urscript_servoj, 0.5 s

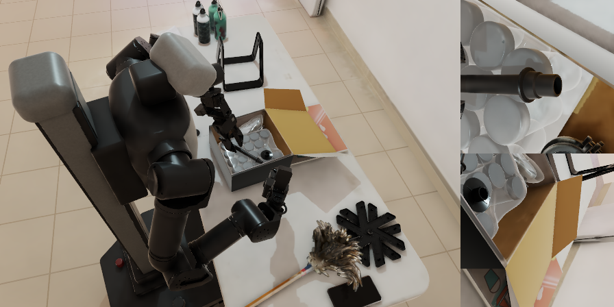R joints 19 -14 -1 -128 -1 36 50, 395 -95 171, 55 72 -42, 75 -65 -12, 0. L joints -36 54 -54 -134 -107 -74 -22, 315 96 120, 25 -34 -91, 87 48 6, 32. Camera -65 -655 1242, 25 53 -81, 91 -42 0
servoj([0.3269, -0.2482, -0.0243, -2.2424, -0.0136, 0.6267, 0.8677]) # right
rq_move(255) # right
servoj([-0.6349, 0.9404, -0.9423, -2.3331, -1.8671, -1.2855, -0.3773]) # left
rq_move(167) # left

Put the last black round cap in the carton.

servoj([-0.6390, 0.9429, -0.9423, -2.3319, -1.8671, -1.2830, -0.3753]) # left
rq_move(162) # left
